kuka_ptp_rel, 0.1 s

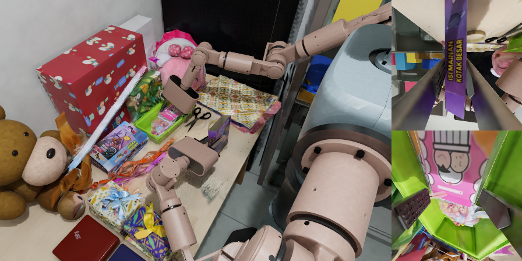R joints -42 97 72 -45 15 70 106, 640 -105 41, 34 21 -91, -94 3 -35, 81. L joints -98 -96 123 -94 -61 66 -116, 369 -45 112, -2 -95 -32, 100 -2 -1, 27. Camera 66 505 860, 38 -55 -74, -82 -57 0

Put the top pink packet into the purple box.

R: PTP_REL {A1 -0.01, A2 -0.02, A3 -0.07, A4 -0.06, A5 -0.04, A6 0.06, A7 -0.04}
R: GRIP(81.9)
L: GRIP(24.3)
